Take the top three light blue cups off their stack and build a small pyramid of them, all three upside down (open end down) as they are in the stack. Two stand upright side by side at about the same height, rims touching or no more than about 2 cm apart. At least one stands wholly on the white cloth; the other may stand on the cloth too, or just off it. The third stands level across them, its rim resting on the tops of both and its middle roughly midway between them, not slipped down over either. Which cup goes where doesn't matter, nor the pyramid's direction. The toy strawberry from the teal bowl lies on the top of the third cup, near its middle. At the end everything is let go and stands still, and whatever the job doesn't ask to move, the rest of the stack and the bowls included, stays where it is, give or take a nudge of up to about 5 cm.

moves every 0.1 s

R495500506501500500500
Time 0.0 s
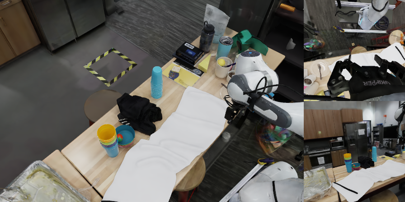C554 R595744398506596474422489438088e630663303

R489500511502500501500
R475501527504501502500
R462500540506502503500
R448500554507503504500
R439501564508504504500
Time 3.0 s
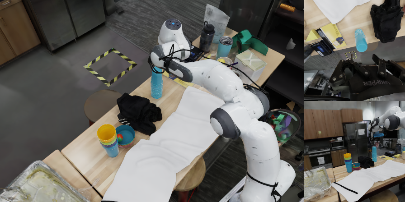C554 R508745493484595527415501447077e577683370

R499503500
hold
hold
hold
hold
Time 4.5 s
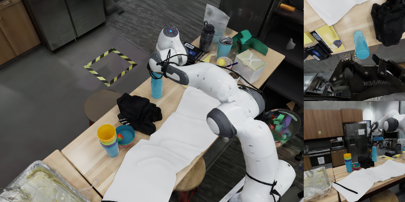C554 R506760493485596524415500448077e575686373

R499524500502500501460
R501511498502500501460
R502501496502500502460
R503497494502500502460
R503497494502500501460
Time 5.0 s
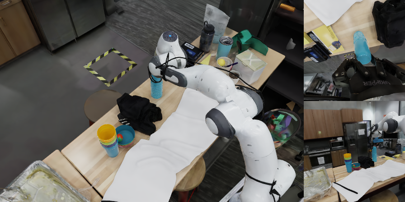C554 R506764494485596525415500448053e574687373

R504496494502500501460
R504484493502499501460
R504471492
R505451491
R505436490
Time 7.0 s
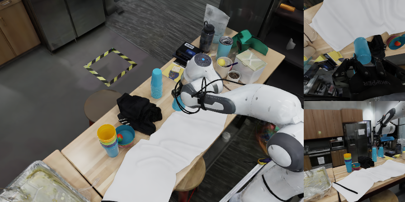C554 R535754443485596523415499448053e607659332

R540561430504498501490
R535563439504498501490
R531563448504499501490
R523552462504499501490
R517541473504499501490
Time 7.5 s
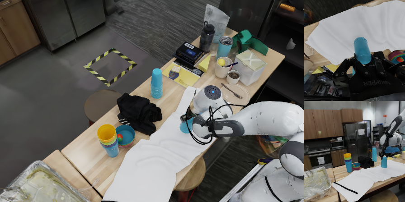C554 R547780422485596523415499448053e614658326

R510522485504499501490
R505509493504499501490
R502501498504499501490
R501498500503498501490
R502498499503498500490
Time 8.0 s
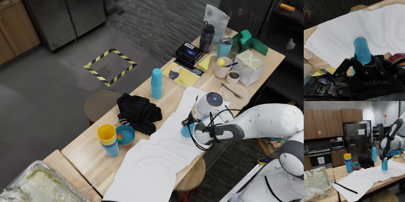C554 R548784420484596524415499448053e613658326

R502499499503498500490
R502499499
R502499498
R502499498
R502498499
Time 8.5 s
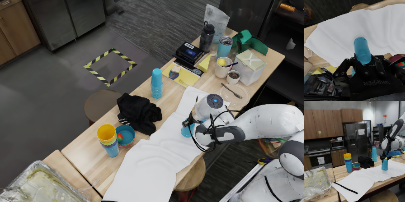C554 R548784419484595526416500446053e613658326

R501498499
R501498500
hold
hold
hold
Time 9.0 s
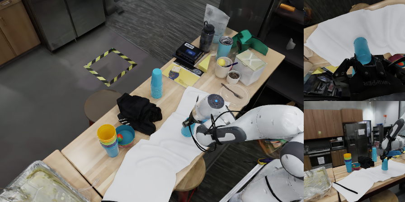C554 R549784419483595526416500446053e614658325

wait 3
R499507500
R499514501
R499519502
R498523504
R497521504
R497517504
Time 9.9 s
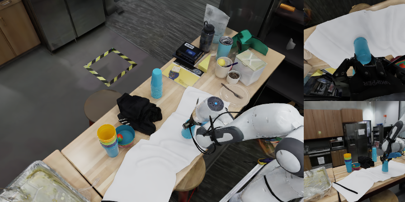C554 R550788419484595526415500447053e612658328

R496512503500500500523
R496508503500500501523
R496505503500500501523
R496503503500500501515
R496491502500500501506
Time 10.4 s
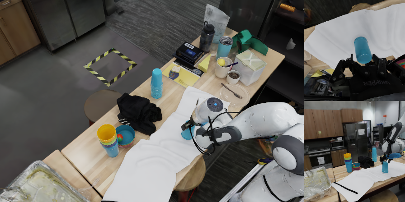C554 R550790419484595526415500447076e611658329

R495478502
R492454507
R490434511
R479430529
R469434545
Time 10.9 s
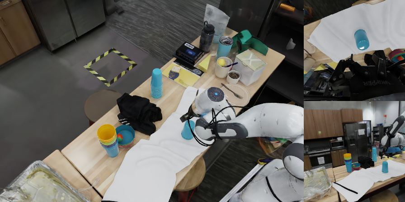C554 R548776424483595528415500447076e616658324

R460447558
R454459567497499499500
R450468574496499498500
R447473578496498498500
R444479581496498498500
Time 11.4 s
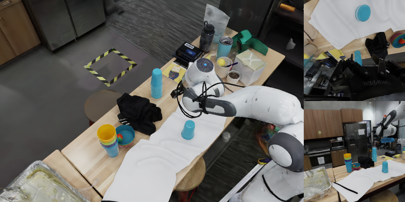C554 R534754449483594530414501449076e606660334

R442482583496498499500
R440489585496498499500
R439495586497497499500
R440504583497497499500
R443511580497497499500
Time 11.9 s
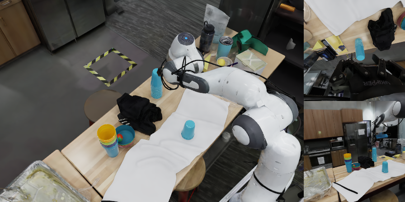C554 R519747474484594530413501450076e589667353

R452514565497497499500
R459515552497497500500
R469512532496496501500
R477509517496496501500
R483507507496496502500
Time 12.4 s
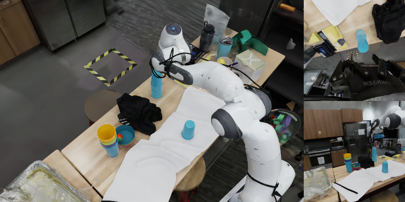C554 R510749493486595530413503450076e578681368

R485506501496496502500
R487507498496496502500
R487508497496496502500
R490508498497497502500
R493507499
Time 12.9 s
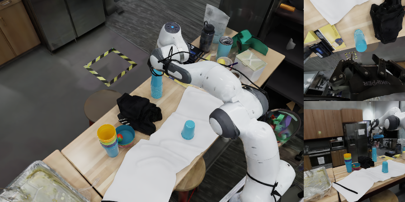C554 R507750493484595527415500448076e576683370

R497504500
hold
hold
R501498499
R501499498
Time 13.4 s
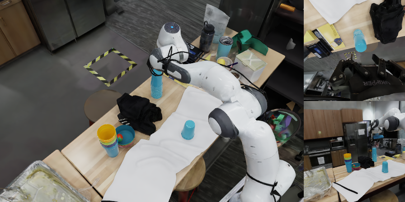C554 R506751493483595526415500447076e576684371

R501499498
R501500498
R501500498
R501500498
R501500498
R501500498
R501510499
R501521499
R500536500
R498546503
R497545505
R497539506
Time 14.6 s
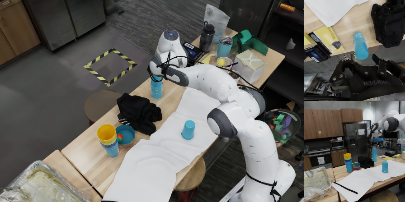C554 R506763492484596524415499448076e575686372

R498525504502500501460
R499512502502500501460
R500503500503499501460
R501499499503499501460
R501499499502499501460
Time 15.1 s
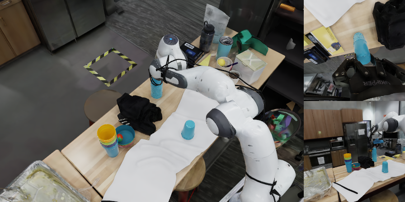C554 R506768492484596525415500448052e575687373

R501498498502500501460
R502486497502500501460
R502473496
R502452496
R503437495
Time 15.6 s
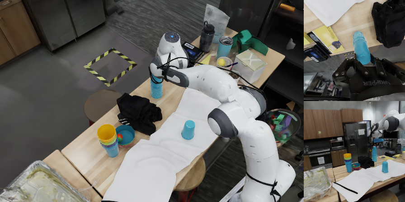C554 R506760492483595526415499448050e576684371

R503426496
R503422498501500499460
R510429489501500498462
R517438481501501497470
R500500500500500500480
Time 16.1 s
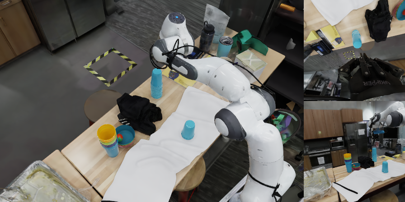C554 R507733487480595525416497446005e580679367

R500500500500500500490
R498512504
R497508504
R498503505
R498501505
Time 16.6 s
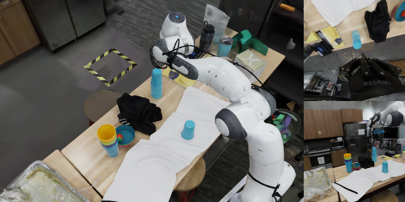C554 R507735486481595524416497446000e580678366

R498501505
R498509508502500500540
R497517511502501500540
R497525514502501499540
R497531515502501499540
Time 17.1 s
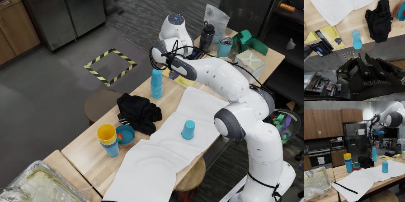C554 R507737488481595524416497446023e579679367

R497534516502501499540
R497534517503501499540
R498529515503501499534
R498524513502501499524
R499514509502501499515
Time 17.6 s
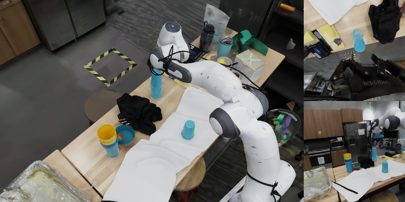C554 R506749492482595525415498447071e577683371

R500507507502501499505
R500501506
R500499506
R500499506
R500499506
R501500505
